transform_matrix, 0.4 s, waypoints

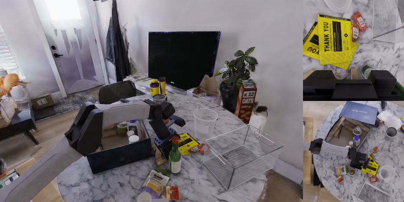R 524 -149 27, 20 -37 -91, -42 -87 25, 35. Camera 131 -427 554, 67 58 -45, 63 -78 -6
matrix: 0.882 -0.424 0.204 0.524 -0.333 -0.869 -0.365 -0.149 0.332 0.254 -0.908 0.027; gripper: 0.035

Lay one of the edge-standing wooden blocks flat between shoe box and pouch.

matrix: 0.885 -0.422 0.196 0.522 -0.333 -0.869 -0.365 -0.149 0.325 0.258 -0.910 0.029; gripper: 0.000
